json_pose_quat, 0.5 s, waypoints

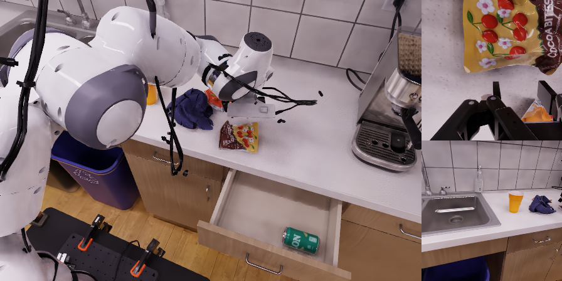R 679 -213 242, 22 12 -97, -40 92 3, 48. Camera 3 -385 942, 59 24 -77, 38 -92 0
{"arm": {"position": [0.679, -0.213, 0.242], "rotation": [0.121, -0.199, 0.972, 0.039], "gripper": 0.048}}

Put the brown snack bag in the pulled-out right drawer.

{"arm": {"position": [0.692, -0.218, 0.201], "rotation": [0.128, -0.185, 0.974, 0.026]}}
